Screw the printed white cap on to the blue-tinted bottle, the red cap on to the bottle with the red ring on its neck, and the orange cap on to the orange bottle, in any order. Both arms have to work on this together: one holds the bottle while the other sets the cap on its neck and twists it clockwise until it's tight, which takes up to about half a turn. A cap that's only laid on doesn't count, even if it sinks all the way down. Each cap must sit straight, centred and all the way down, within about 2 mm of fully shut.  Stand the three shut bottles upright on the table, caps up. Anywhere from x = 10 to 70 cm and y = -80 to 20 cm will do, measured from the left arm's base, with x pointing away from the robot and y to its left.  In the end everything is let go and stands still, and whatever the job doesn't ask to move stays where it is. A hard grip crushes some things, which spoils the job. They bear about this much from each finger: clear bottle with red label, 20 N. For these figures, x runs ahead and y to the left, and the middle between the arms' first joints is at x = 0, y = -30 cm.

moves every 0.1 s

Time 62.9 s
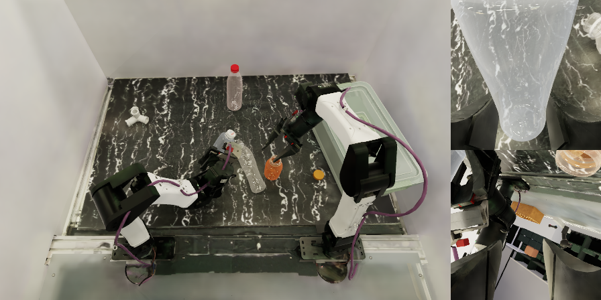C560 R533691356437574478570544444047 L487716372506526596585549482044

R508504503507493491500 L495497539494515486490
R507504503507492491506 L497497539495516486490
R506504503507492490506 L500493540497516485490
R507504504507492490505 L504487543499516484490
R507504503507492490500 L508483546501517483490
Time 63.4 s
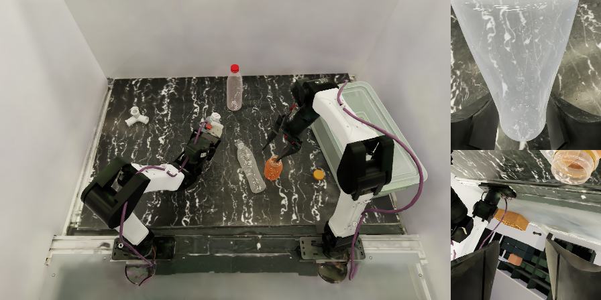C560 R535692357445581478579541455053 L478715389518532593590532472044

R507505504507492490500 L508485547501517483490
R507505504507493490500 L507490545501516484490
R507505504507492491505 L507491545501516484490
R507504504507492491505 L508488545503516484490
R507504504507492491500 L508486546504516484490
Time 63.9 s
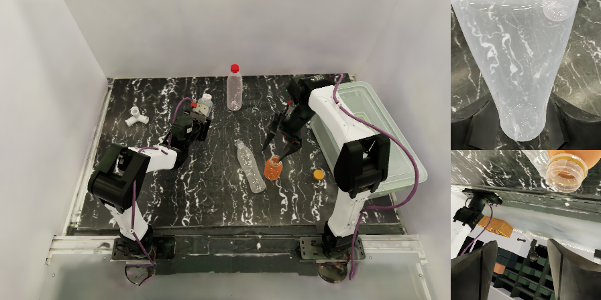C560 R536694358454586479586538465057 L475714407532530590591516463044

R507504505507492490500 L508486547505516485490
R507504505507492490500 L508486547506516485490
R508504505508492490500 L507487546506516486490
R508505505508492491506 L507489545507516487490
R508504505508492491506 L507489545507516488490
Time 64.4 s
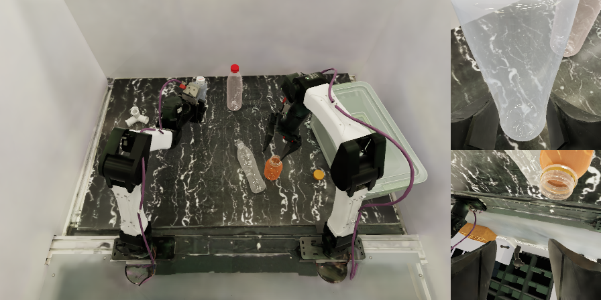C560 R537695359463591480591532476061 L473711426545522587588503453044

R507504506508493491500 L508490545508516488490
R507504507508492490500 L509493544508516489490
R507504506508492490500 L510496544509516490490
R507504507508492490500 L510499542509516492490
R508504507508492490500 L513506539509516493490
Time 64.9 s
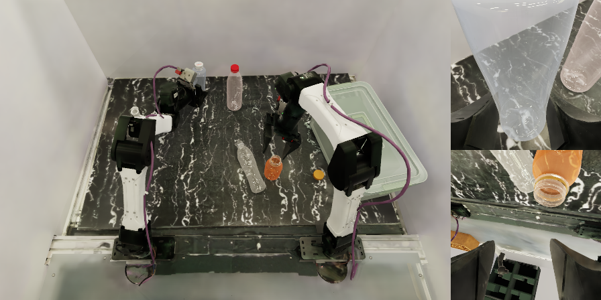C560 R538697360472594483596526487063 L475711445557510581582496443044

R508504507508492490500 L516512536509516494490
R508503507508493491500 L516515530508514495490
R508504508508492490500 L517523523507513496490
R507503508509491490500 L516526516507512496490
R506503509508492491500 L513520510507510497490
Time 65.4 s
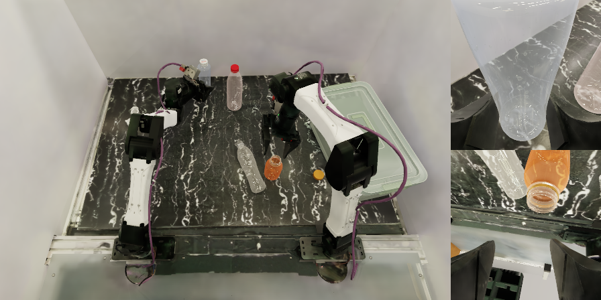C560 R538698361480597486598519498063 L481719457566503575575495434044

R507503508508492490500 L509520504506508498490
R507503509509492490500 L506518500505507499490
R507503509508493491500 L505512499506506499490
R507503509509492490500 L504510499506505499490
R507505511510491490500 L503511497505504500490
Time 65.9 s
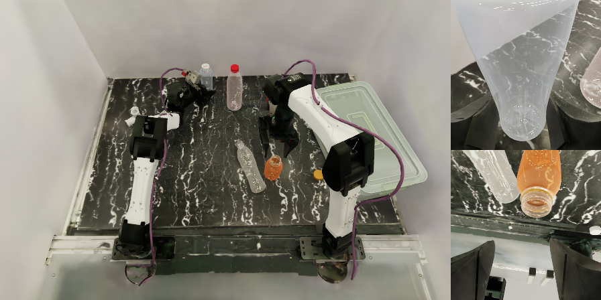C560 R539700361489599489599512509063 L482726459568501573573494432044

R507507511511491489500 L503508497505504500490
R506508512511491490500 L503505498505504500490
R506508511509494492500 L503503498505504500490
R506509511508496493500 L502504498504504500490
R506511509507497493500 L503504497504504500490
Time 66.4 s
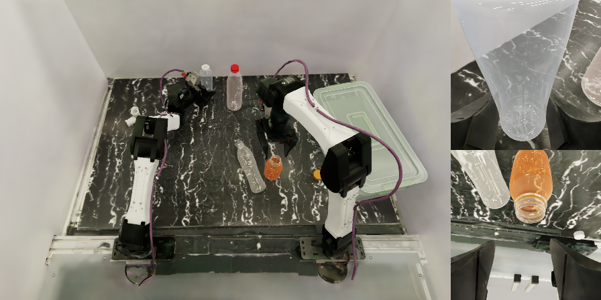C560 R540701361497600494598504518063 L482726459568500573573495432044

R505511508506497494500 L503503497504504500540
R504511508506498495500 L502504497503504500540
R504508508506499496500 L501502498502503500540
R504506508505500497500 L500500499502501500507
R504504508505500497500 L498499500
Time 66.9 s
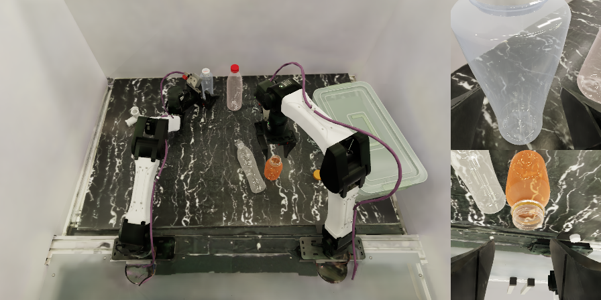C560 R540704362500600495598501521063 L483727458571497570570497429085

R504502507505500497500 L497500501
R504502507505500497500 L497502501
R504502507505500497500 L497503501
R503502506504500498500 L497503501
R502501504503500499500 L497503501
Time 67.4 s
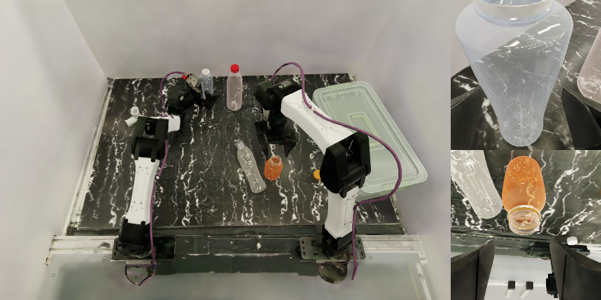C560 R541705363502600498598499521063 L483726458571497570570498429086

R501499502 L498503501
R500498501 L499503500
R500497500 L499503500
R500497499 L500503500
R500497499 L500503500
R500497499 L500503500
R500497499 L500503500
R500497499 L500503499
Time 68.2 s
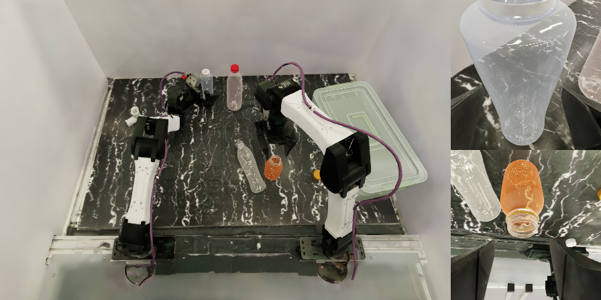C560 R541705364502600499598498521063 L483727458571497570570497429086

R500498499 L500503499
L500502499
L500502499
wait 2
R500505497 L497500496
R500509495499501500500 L493500493
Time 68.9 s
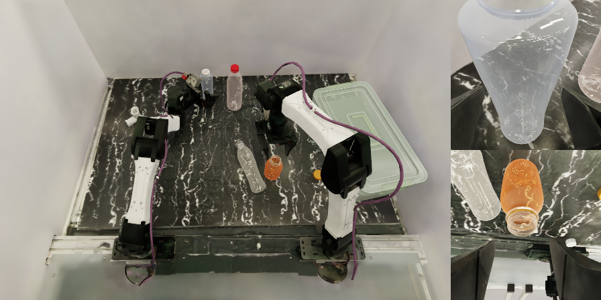C560 R541705363502600499598498521063 L483728457571498570570496429086

R501515494 L484496484
R499517495500502501500 L476483480
R497523498501502502500 L471463477506500499500
R495528501501502502500 L470453476506501499500
R494521504502502502500 L477450481507502499500
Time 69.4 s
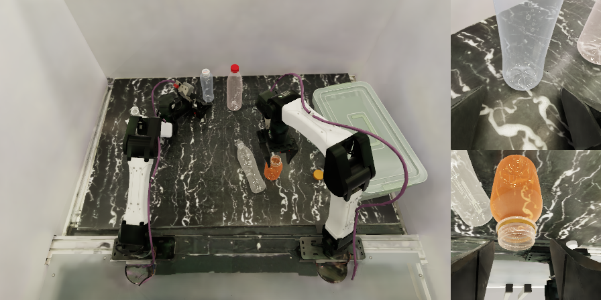C560 R543712360504600496598497521063 L474734449569504572572492431086

R493513506502502503500 L486448485509503499500
R492505506503502503500 L497451492510504499500
R494503504501502502500 L503459495510504499500
R495503502 L505466498509504499500
R496502501 L504470498508503499500
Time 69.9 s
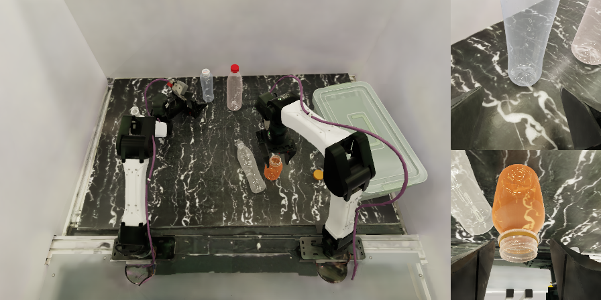C560 R543714361503600498598498520063 L469728446569503572572493431086

R496502501500502501460 L504470498507503499500
R497502501500501501460 L504471499507503499500
R498502501500501500460 L503472499507502499500
R499502500500500500462 L502476500506501499500
R499501500500500500462 L501485500503501499500
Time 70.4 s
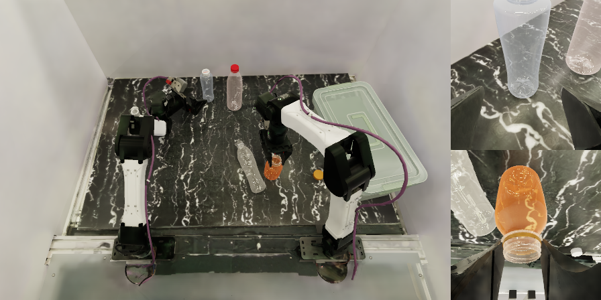C560 R542714361502600499598498519039 L470721446571498571571497429086

R499501500500500500462 L501497500
R499496500 L499503495495499499500
R500490500 L498503491492498499500
R500476501 L496497480486496498500
R499462501500499501490 L495488473481494498500
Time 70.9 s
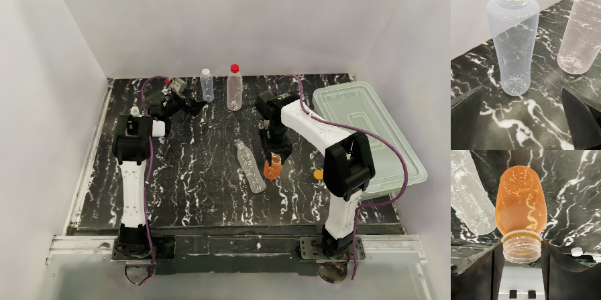C560 R541712362501600500598499519039 L470718441571500570570492429086

R499452501498497504490 L494484466477492498500
R501451496495495506490 L494484463475490499500
R504465491493495504490 L496497472478491500500
R502472490491493507490 L499508469475491501500
R499477492491491511490 L499517466473490503500
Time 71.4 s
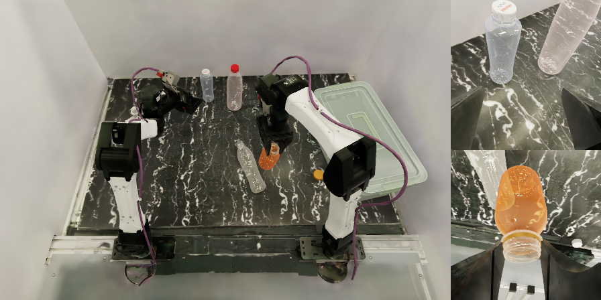C560 R538698363493600502597507523039 L467705431565509575575481437086

R498481495492491511490 L501524466473492503500
R491485498493490514490 L502516463475491505500
R483490498492489515490 L501511461476490506500
R482494499492489514490 L500516463476490507500
R479501501491489515490 L501516459476490509500
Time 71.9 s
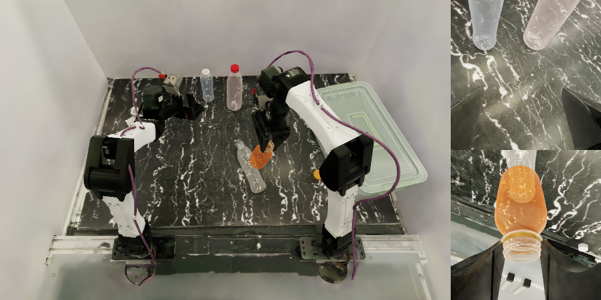C560 R531693363476597493591525532039 L469702416558530576581470450086

R477506500490489517490 L501517457476490511500
R479507500491490516490 L499522459476490511500
R477510502492490518490 L500521455477489513500
R476511504494489519490 L499521453478489515500
R476511506496490520490 L498522455479489515500
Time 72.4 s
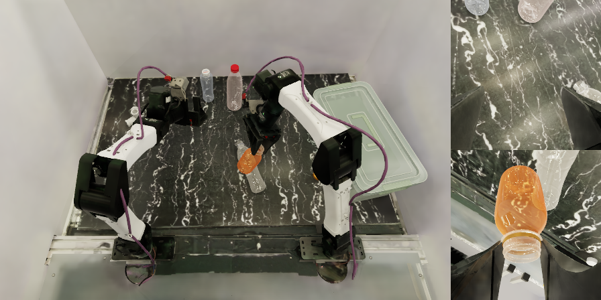C560 R524697362463591480583542537039 L471700403548547574588471462086

R476515506497490521490 L499521452481489517500
R476519505497490522490 L497521451482488519500
R478519504497491521490 L496521453483489520500
R478520506498491521490 L496519451486489521500
R478520506498492522490 L495518452488488523500
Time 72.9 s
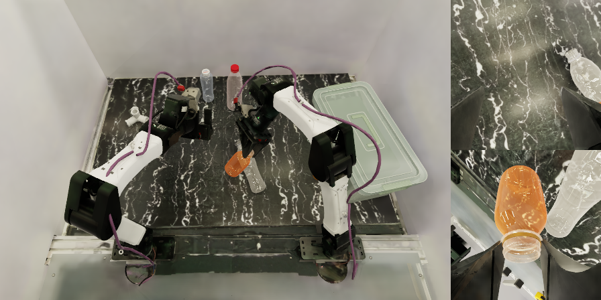C560 R515704363447580472567560543039 L476699385533564570594482472086

R480518506499493521490 L494515456490488523500
R483514505499494519490 L495514455493489524500
R487511506499495516490 L493512456495489525500
R490507505500496514490 L492508461497489524500
R494505503499497510490 L493506461500490525500
